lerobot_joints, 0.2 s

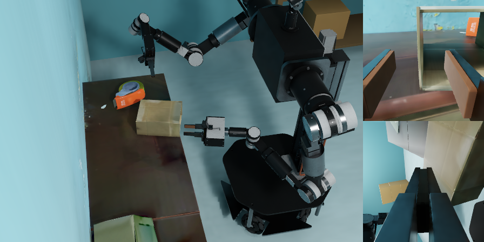R joints 147 -94 -75 -71 59 116 28, 617 -152 191, 0 91 -42, 0 -42 -91, 0. L joints -75 -93 158 -108 92 49 -71, 508 87 49, 96 -27 -1, -27 -96 0, 38. Torso joints 496. Base. Camera 814 1531 1516, -14 -71 -69, -98 19 0
{"right_j1.pos": 146.7, "right_j2.pos": -93.7, "right_j3.pos": -75.4, "right_j4.pos": -70.7, "right_j5.pos": 59.0, "right_j6.pos": 115.9, "right_j7.pos": 28.3, "right_grip.pos": 0, "left_j1.pos": -74.7, "left_j2.pos": -92.9, "left_j3.pos": 157.8, "left_j4.pos": -107.6, "left_j5.pos": 92.4, "left_j6.pos": 49.3, "left_j7.pos": -70.7, "left_grip.pos": 51, "t1.pos": 496.5, "forward.pos": 0.0, "left.pos": 0.0, "turn_left.pos": 0.0}

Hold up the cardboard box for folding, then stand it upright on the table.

{"right_j1.pos": 146.7, "right_j2.pos": -93.7, "right_j3.pos": -75.4, "right_j4.pos": -70.7, "right_j5.pos": 59.0, "right_j6.pos": 115.9, "right_j7.pos": 28.3, "right_grip.pos": 0, "left_j1.pos": -73.1, "left_j2.pos": -94.2, "left_j3.pos": 155.7, "left_j4.pos": -106.1, "left_j5.pos": 96.3, "left_j6.pos": 46.9, "left_j7.pos": -73.3, "left_grip.pos": 54, "t1.pos": 496.5, "forward.pos": 0.0, "left.pos": 0.0, "turn_left.pos": 0.0}
